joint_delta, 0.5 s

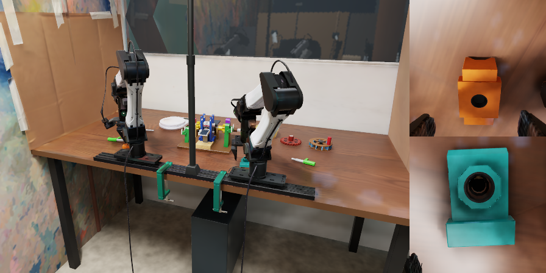R joints 33 52 21 -47 4 20, 132 -181 45, 20 3 -98, 20 -98 1, 81. L joints 46 73 36 -54 0 -65, 118 375 61, -1 -1 -100, 93 38 -1, 58. Camera -982 -405 575, 88 32 -36, 34 -94 0

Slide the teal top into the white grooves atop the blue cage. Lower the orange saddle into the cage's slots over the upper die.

R491546462583494493499 L502527463562506506499
